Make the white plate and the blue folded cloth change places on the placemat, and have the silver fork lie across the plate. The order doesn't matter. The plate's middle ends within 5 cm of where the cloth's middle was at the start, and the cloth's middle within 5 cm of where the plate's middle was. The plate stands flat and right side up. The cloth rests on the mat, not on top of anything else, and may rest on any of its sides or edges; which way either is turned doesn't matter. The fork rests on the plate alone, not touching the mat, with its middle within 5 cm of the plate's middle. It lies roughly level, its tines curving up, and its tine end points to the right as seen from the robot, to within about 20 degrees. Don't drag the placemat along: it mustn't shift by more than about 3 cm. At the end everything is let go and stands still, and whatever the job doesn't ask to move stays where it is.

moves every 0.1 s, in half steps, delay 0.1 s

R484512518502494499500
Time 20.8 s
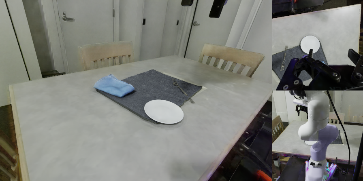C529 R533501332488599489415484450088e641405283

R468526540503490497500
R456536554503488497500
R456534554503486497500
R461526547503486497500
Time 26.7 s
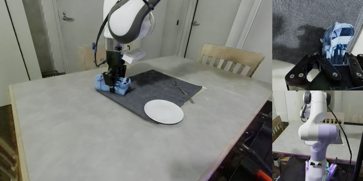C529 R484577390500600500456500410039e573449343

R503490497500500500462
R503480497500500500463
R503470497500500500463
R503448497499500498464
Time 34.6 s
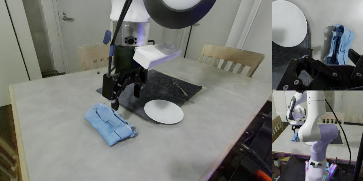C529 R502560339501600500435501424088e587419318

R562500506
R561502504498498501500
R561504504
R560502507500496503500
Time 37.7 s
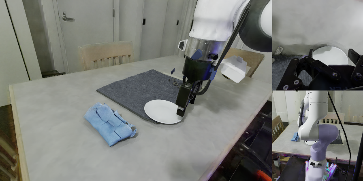C529 R546568344500600500439500421088e603411317

R505554491
R500554497
R495538504
R494528502
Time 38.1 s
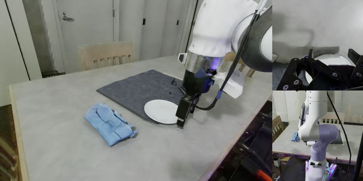C529 R547578343500600500439500421088e596415321

R488514507
R483510511
R474506519
R471504524
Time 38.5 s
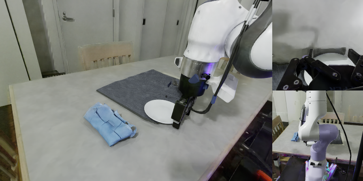C529 R544580344499600500439500421088e593417323

R457502533
R449502539
R445504540
R447504539
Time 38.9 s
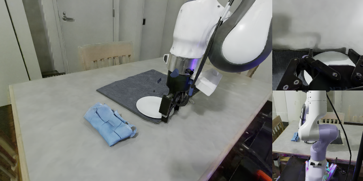C529 R535580352499600501439500421088e590420326

R447504539
R445504537
R447504539
R447504539
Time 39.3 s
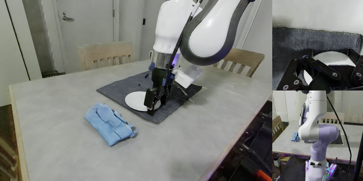C529 R523580361500600501439500421088e586424330

R447504539
R444504539
R445504537
R447504539
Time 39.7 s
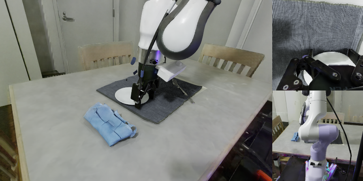C529 R514580368500600501439500421088e583429333

R469504523
R471504519
R471502519
R462502526
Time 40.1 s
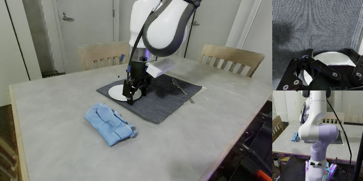C529 R505580375500600501439500421088e580433335

R479504515
R484506508
R485504507
R480502511
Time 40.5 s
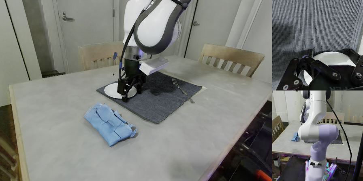C529 R501580378500600501439500421088e578436337

R485504510
R488502507
R487504506
R485504507
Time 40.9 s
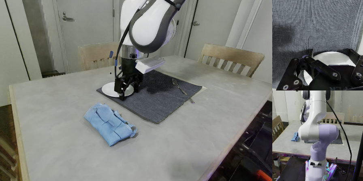C529 R499580380500600501439500421088e577438337

R487504506
R493504504
hold
hold
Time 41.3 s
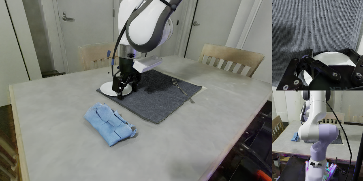C529 R497580381500600500439500421088e577439338

hold
hold
hold
hold
hold
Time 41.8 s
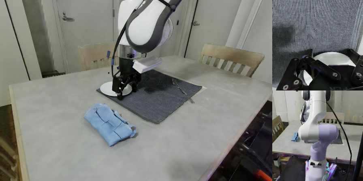C529 R497580381500600500439500421088e577438338

R509460492
R517420486
R519402469
R513420456
R498462444500504500500
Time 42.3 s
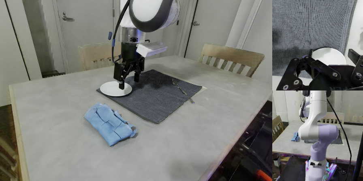C529 R499566377500600500439500421088e582430333

R493476441502506499500
R487486438502506499500
R486490436502506499500
R486496439500506500500
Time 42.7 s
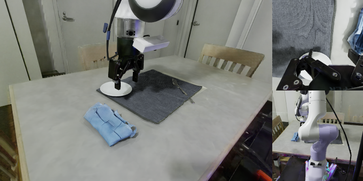C529 R496561363500600500436500423088e584425327

R484496440
R483496439500506500500
R483496439502506499500
R491498464
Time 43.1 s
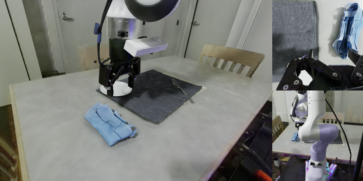C529 R492560350500600499433499425088e582424323

R494496471503504500500
R496498473
R491498461503504500500
R495498475
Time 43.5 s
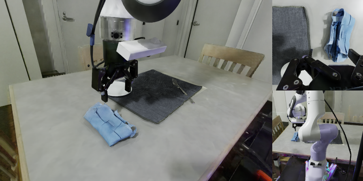C529 R490560342500600499432500427088e582424320

R498496491
R498496491
R495498478
R498498481500502500500
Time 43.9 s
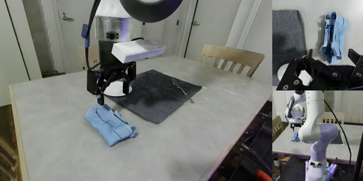C529 R489560340500600500431500427088e581424319

R500498490
R500498490
R497498484500502500500
R499498486
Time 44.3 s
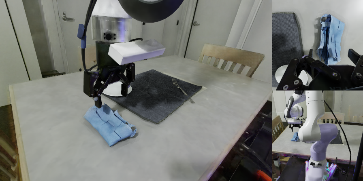C529 R488560336500600499431499428088e581424318

R501498494
hold
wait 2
R499518493502504499500
R496538483502506499500
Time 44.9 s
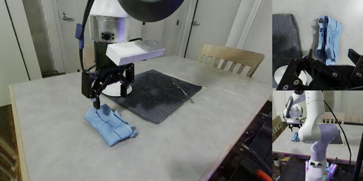C529 R488560335500600499430500429088e579424317

R493554482
R492554494501502502500
R497548505
R495550504
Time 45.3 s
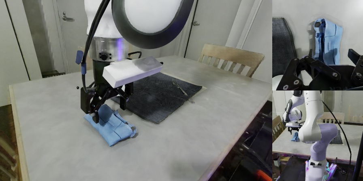C529 R488570332501600500428500430088e575428317

R496544501
R496536501
R497518503
R497512500
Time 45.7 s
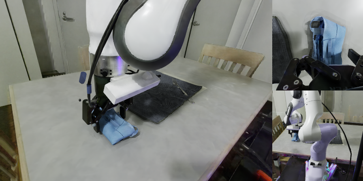C529 R487578333500600500428500430088e572433318

R497506500501500502460
R498504501501500502460
R498500501500500500460
R498498501500500500460
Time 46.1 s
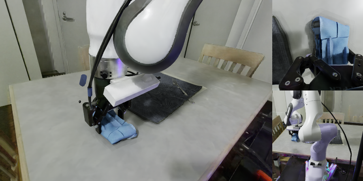C529 R487578333500600500428500430071e571433318

R500494500500500500460
R500492500500500500460
R502490499500500500460
R502490499500500500460
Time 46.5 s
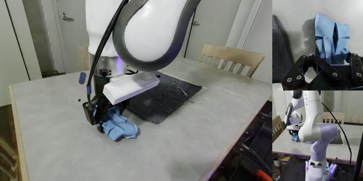C529 R487577333500600500428500430063e572432318

R502480499500500500460
R500470500
R502448499
R502438499
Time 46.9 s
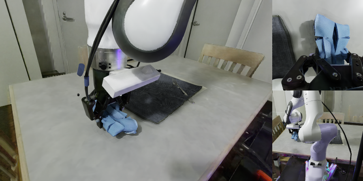C529 R487571333500600500428500431062e574429317

R503458497
R503488497
R502512499
R498506501
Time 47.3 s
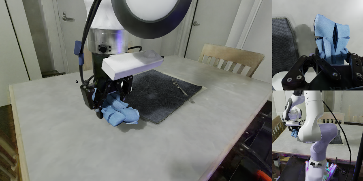C529 R487566333500600500428500431062e578426316

hold
hold
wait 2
R516494510500516500490
R529488520500532500490
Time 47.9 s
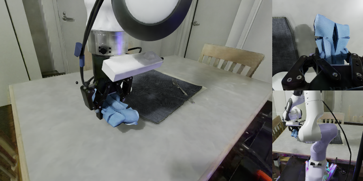C529 R488565333500600500425500434062e578425316

R540484527500538500490
R538486523501538502490
R538492523501538502490
R539492525501536502490
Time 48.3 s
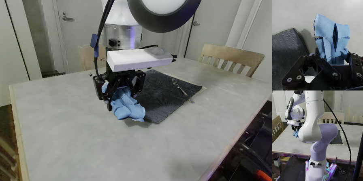C529 R496563339500600500409500458062e583422316

R539492525500536500490
R536494525500538500490
R538498523500538500490
R538500523501536502490
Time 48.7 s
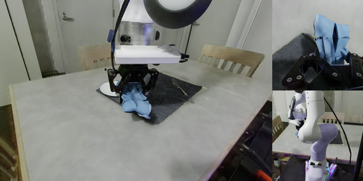C529 R503562344500600499402500481062e586419315

R539500525501536502490
R539500525500538500490
R538500523502538499490
R536498525502536499490
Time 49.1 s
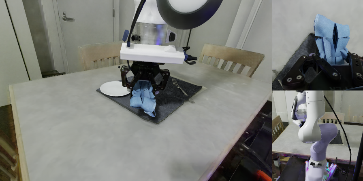C529 R512562350500600499401501513062e590416315

R538500523501536502490
R537500526501538502490
R537504526501538502490
R538504523500536500490
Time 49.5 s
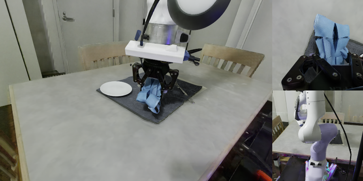C529 R520562355500600500408500540062e592415316

R535510523500536500490
R535516523500538500490
R520528515501524502490
R509536508501508502490
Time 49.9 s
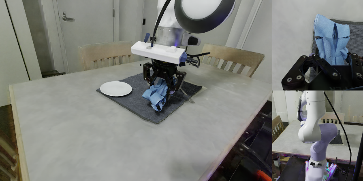C529 R527565360500600499420500560062e592415317

R501534504501504502490
R501524504
R499512506
R498512501
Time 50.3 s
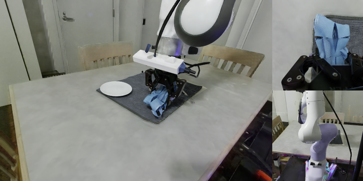C529 R528570360500600500421500562062e589417318

R498514501
R498518501
R497512503
R497510503500500500526
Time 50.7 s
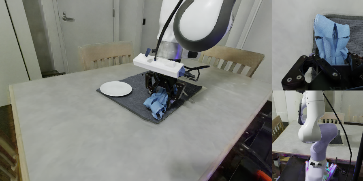C529 R528573360500600500421500562062e588419319

R496508501500500500526
R498510501500500500526
R497508503500500500518
R497504503500502500510
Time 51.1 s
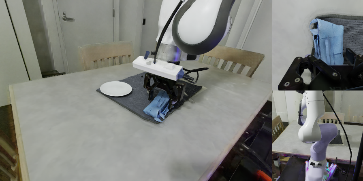C529 R528574360500600500421500562083e587420319

hold
hold
hold
hold
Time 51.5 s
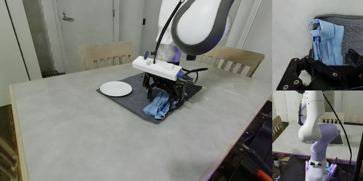C529 R528575360500600500422500562088e588419319

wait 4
R500460500
R500420500
R515406511
R532428526
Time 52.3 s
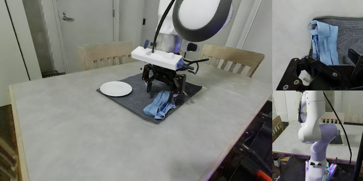C529 R527565361500600500422500562088e592416317

R541476544502490499500
R539494548502480499500
R541502547500472500500
R539502548500466500500
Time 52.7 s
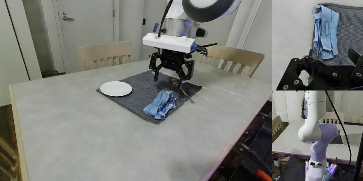C529 R536559370501600500415501552088e599412317

R539504548501464502500
R535504546501464502500
R538506546500464500500
R538506546498464501500
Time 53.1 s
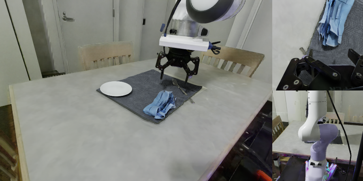C529 R544560380501600500404500527088e601412321

R537506548498464501500
R535506546500466500500
R534508547500466500500
R535510546500464500500
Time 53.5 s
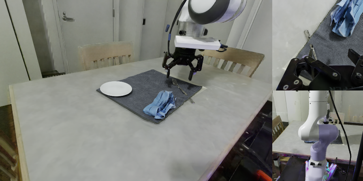C529 R551561390501600500400501502088e603413326

R534512544501468502500
R528512537501474502500
R519510526498478501500
R516508523498488501500
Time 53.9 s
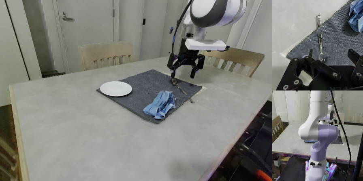C529 R557563397500600500402500481088e603415330

R514506520
R511506514
R507506512
R507504512
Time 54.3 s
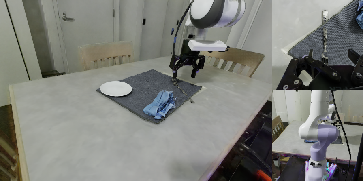C529 R560564400500600500402500480088e603416332

R510504512
R509504511
R506504511
R504502507
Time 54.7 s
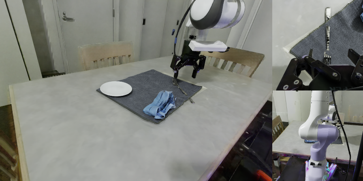C529 R562565403500600500402500480088e603416333

hold
hold
hold
R499518493500496500460
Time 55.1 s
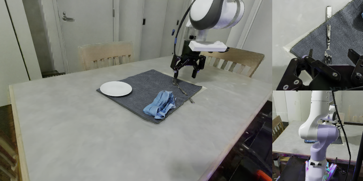C529 R562565403500600500402500480088e603417334

R497536484500492500460
R497552487501494502460
R497552497501498502460
R503536503500500500469
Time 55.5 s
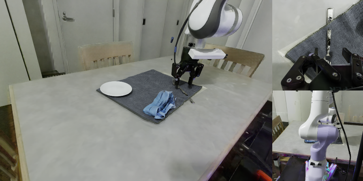C529 R561573400500600500403500476060e600420336

R500526503500500500479
R496514501500500500485
R498512501500500500495
R500506503500500500467
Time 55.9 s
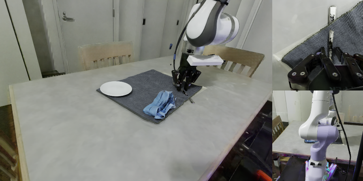C529 R561578401500600499403500476030e598423340

R501502502501500502470
R502502499500500500473
R500502497500500500483
R497502497500500500493
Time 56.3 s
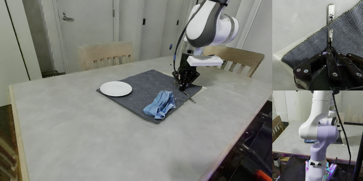C529 R562578401500600500403500476006e598423340

R500502497500500500495
R500490497500500500495
R500478497500500500495
R502446499
R501420502
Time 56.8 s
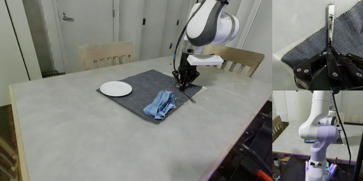C529 R561576401499600500403499476006e599422338

R503442500
R503480497
R504510502
R501504504
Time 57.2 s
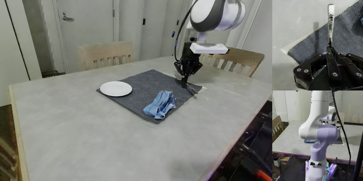C529 R561568400500600499403500476006e603417333

R499494506
R500494503
R503496500
hold
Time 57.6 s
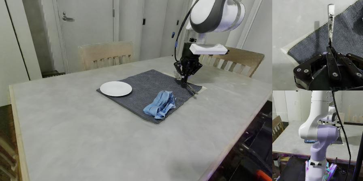C529 R561567401500600500403500476006e603417333

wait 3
R480480498500510500495
R462460495500522500495
R444450492499524498495
R447460492499524498495
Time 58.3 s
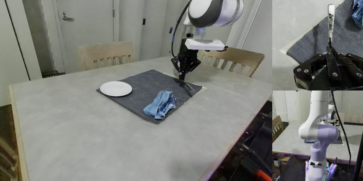C529 R556562400499600500401499486006e603416331

R445482496500524500495
R439492496500524500495
R432502494499524498495
R432504496499526498495
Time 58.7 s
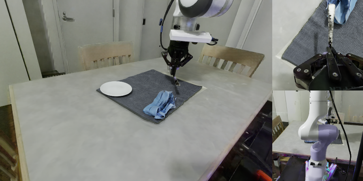C529 R544557398500600500400500505006e600416328

R433504498500526500495
R434504495500524500495
R434504492500524500495
R432506494500524500495
